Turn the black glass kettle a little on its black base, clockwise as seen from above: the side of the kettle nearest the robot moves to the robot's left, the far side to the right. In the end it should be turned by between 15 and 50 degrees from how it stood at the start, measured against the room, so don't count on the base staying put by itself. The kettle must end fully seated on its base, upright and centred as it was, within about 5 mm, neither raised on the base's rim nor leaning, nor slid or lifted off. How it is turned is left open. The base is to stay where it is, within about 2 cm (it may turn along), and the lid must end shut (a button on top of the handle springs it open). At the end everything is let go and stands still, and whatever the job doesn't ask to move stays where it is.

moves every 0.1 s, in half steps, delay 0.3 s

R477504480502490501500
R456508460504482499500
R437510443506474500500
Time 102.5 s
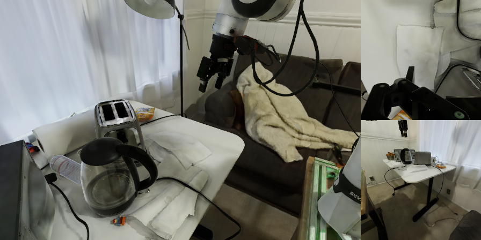C532 R522567400479598496434483427088e625466333

R425512435509468499500
R422514436509466499500
R421512440509466499500
R421512446509466499500
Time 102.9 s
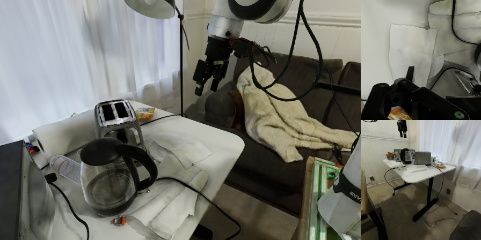C532 R517568394480598496440484422088e624466333

R420512448511466499500
R420512448511466499500
R420514448511466499500
R419514446511466499500
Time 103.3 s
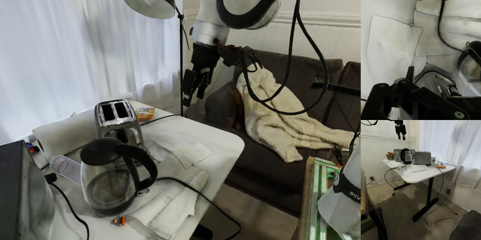C532 R506570383481598496453487413088e619466335

R418514448511466499500
R417516445511464499500
R416518447509464499500
R421518451509468499500
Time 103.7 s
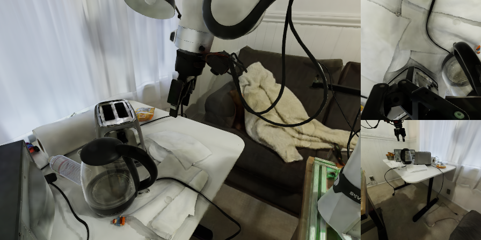C532 R496572373481598497467491406088e612466337

R437514467506474500500
R446516474506478500500
R454518481506480500500
R458516482506482500500
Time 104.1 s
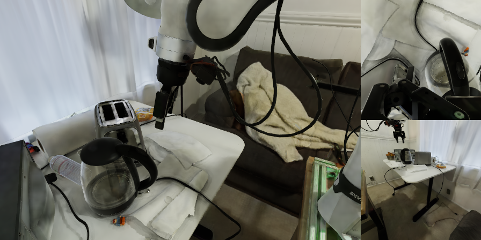C532 R485575363482598498483495402088e604466338

R461516483506484500500
R465512486506484500500
R470510490504486501500
R472508491504488501500
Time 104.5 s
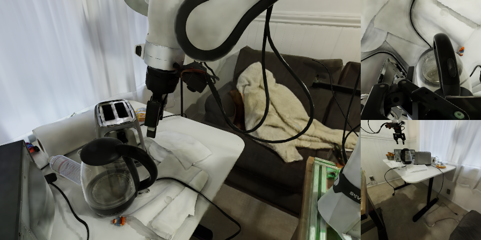C532 R481578360483599499490497401088e599467340

R473506491504488501500
R473506491504488501500
R475504492504490501500
R478502495504492501500
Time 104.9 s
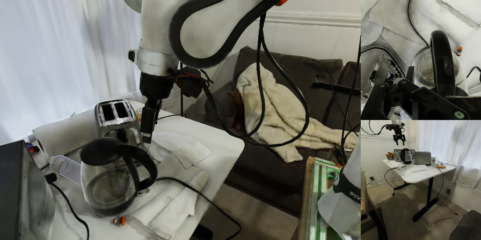C532 R478580357483599499495498400088e596468340

R484500499504494501500
R485498501504494501500
R487498502
R487496500
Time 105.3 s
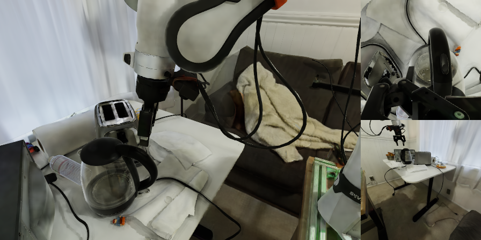C532 R476581356483599499498499400088e595468341

R489498501
R489498501
R494500500
hold
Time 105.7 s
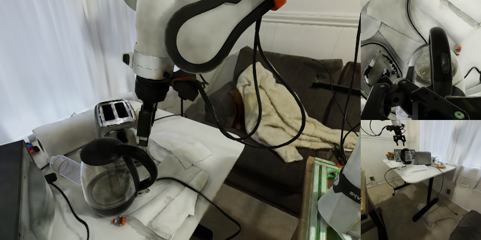C532 R476581356483599500499500400088e594468341

hold
hold
hold
hold
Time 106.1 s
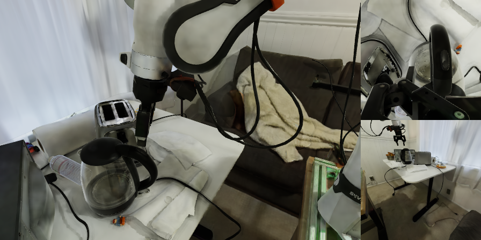C532 R475581356483598500500500400088e593469341

R499528497500500500474
R497556495500498500474
R500566494498498499477
R500574494498498499488
R502568494
